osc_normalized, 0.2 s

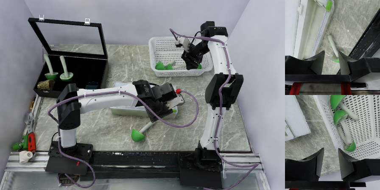R 452 -233 176, 16 45 -88, 97 -25 5, 41. L 165 -74 148, 21 -34 -92, -90 -44 -4, 41. Camera -191 -28 939, 50 2 -87, 8 -100 2

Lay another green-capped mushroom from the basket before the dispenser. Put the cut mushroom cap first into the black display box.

[0.088, -0.036, -0.002, -0.062, -0.126, 0.170, 0.06, -0.035, 0.020, -0.042, 0.117, 0.029, 0.108, 0.04]
